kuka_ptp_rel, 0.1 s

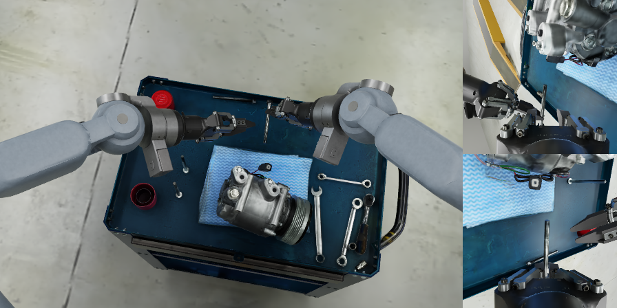R joints -131 -60 76 85 -12 24 -8, 591 -10 132, 27 57 -78, -1 81 59, 7. L joints 150 34 -101 -102 18 -17 11, 538 34 156, 38 -74 -56, -13 55 -82, 33. Camera 129 -8 1160, 32 6 -94, 18 -98 0

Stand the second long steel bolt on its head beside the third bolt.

R: PTP_REL {A1 -0.07, A2 -0.04, A3 0.08, A4 -0.04, A5 0.09, A6 0.02, A7 0.06}
R: GRIP(0.0)
L: PTP_REL {A1 0.06, A2 0.04, A3 0.01, A4 -0.14, A5 0.92, A6 0.47, A7 -0.43}
L: GRIP(33.2)
